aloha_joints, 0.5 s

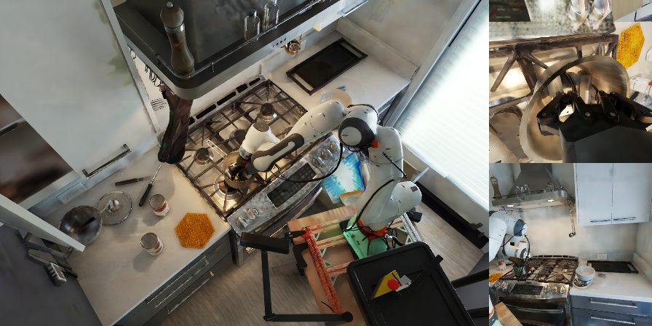R joints 6 37 41 -118 -5 157 26, 397 503 89, -12 37 -92, -26 88 39, 39. Camera -319 645 1517, 48 -12 -87, -25 -97 0
[0.111, 0.649, 0.717, -2.059, -0.090, 2.746, 0.453, 0.44]

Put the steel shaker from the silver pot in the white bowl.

[0.120, 0.670, 0.720, -2.030, -0.085, 2.757, 0.454, 0.44]
